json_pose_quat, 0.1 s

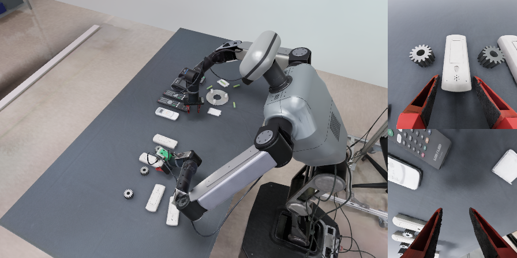R 443 -114 83, -4 7 -100, -87 -48 0, 44. L 472 221 13, 76 -2 -64, -3 -100 -1, 65. Camera 25 835 1167, 26 -59 -76, -91 -40 0
{"right": {"position": [0.443, -0.114, 0.083], "rotation": [0.021, -0.861, 0.507, 0.038], "gripper": 0.044}, "left": {"position": [0.472, 0.221, 0.013], "rotation": [0.004, 0.907, -0.016, 0.421], "gripper": 0.065}}

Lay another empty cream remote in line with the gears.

{"right": {"gripper": 0.045}, "left": {"position": [0.473, 0.223, 0.014], "rotation": [0.002, 0.906, -0.015, 0.424], "gripper": 0.066}}
